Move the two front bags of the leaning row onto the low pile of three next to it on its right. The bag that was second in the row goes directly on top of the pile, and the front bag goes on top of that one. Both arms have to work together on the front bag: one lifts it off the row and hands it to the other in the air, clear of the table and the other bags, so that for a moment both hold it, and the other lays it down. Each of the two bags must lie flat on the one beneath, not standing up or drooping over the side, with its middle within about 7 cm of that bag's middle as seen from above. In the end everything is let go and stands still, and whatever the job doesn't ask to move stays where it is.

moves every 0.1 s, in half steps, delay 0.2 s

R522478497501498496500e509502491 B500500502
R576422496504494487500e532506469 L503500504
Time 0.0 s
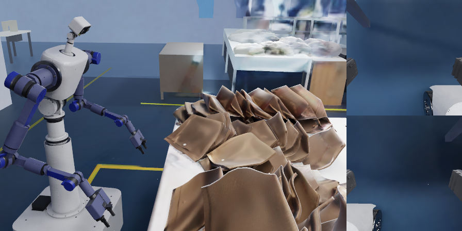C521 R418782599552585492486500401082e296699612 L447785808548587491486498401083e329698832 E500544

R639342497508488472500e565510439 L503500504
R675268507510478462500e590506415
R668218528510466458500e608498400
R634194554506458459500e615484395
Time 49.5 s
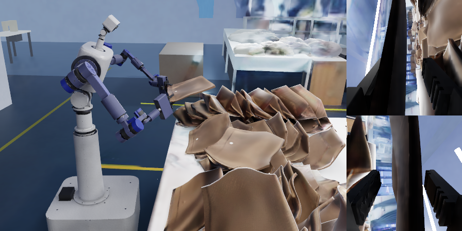C521 R502670777562469572468406488032e435678642 L500671846558491419516599500030e400626944 E500544

R500500500500500500489
R500500500500500500491
R500500500500500500491
R500500500500500500491
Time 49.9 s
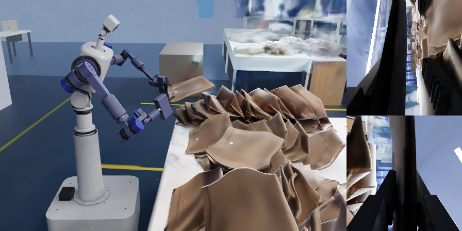C521 R502670777562469572468406488009e435678642 L500671846558491419517599501030e400626944 E500544

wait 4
L500500500498500500540
L500500498500500500540
L500500500500500500540
L502500500500500500530
L502502500500500500513
hold
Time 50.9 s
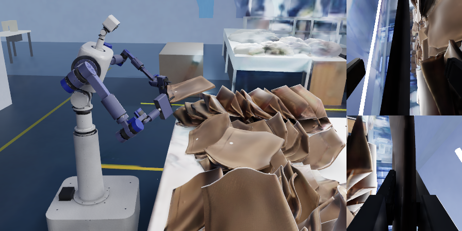C521 R502670778562470573468406488009e435678642 L500671845557490419516599500074e401626944 E500544

hold
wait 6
R518506474502506504492e498498486
R567516399506522510492e494494452
R620528301510544514492e485486412
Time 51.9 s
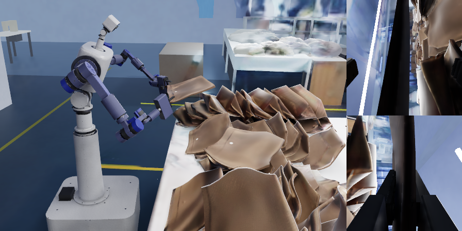C521 R502670778562470573468406488009e435678642 L500671845557490419516599500082e401626944 E500544

R647538209514564516492e473476382
R588524309508542510492e481482424
R574520277508548510492e475474416
R584520164512570514492e461456382
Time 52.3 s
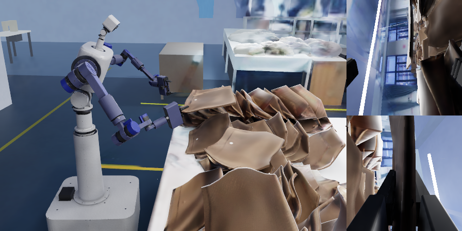C521 R526675735585472545474404490009e432674624 L500671845557490419516599500082e401626944 E500544

R554514260506550508492e471466416
R524500278504546504492e471464426
R511496216506558506492e460450410
R498488222504558504492e458446414
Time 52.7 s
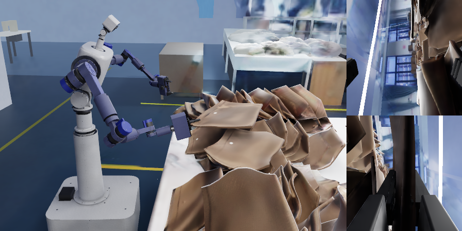C521 R538678683597477508477403493009e426668606 L500671845557490418516599500082e402626944 E500544

R487488338502534502492e474466450
R492496438500512500492e490486480
R498498488
hold
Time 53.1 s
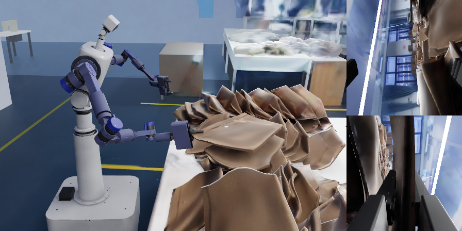C521 R538676639595479477478402498009e419660593 L500671844557490418516599499082e402626944 E500544

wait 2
R502508500
R502514500
R502514498
R502512498500498502492
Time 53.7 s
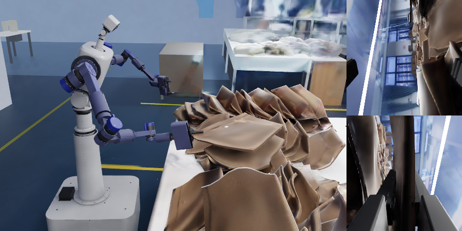C521 R538676638595479477478403498008e419659592 L500671844557490418516599499082e402626944 E500544

R502512498
R502510498
R502508498
R502508500
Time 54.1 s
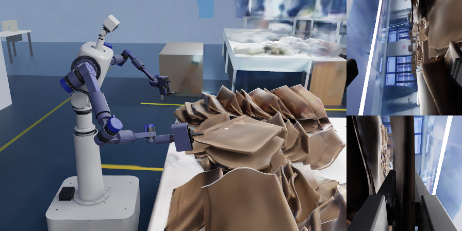C521 R538679638595480478479402498008e419660593 L500671844557490418516599499082e402626944 E500544

R502508500
R502508500
R500506498
R500506500
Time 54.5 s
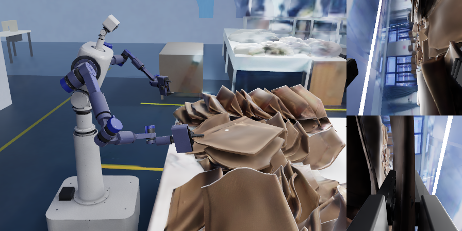C521 R539681638595480477479402498008e419661593 L500671844557490418516599499082e402626944 E500544

R502504500
R502504500498498500492
R500504498
R500506498
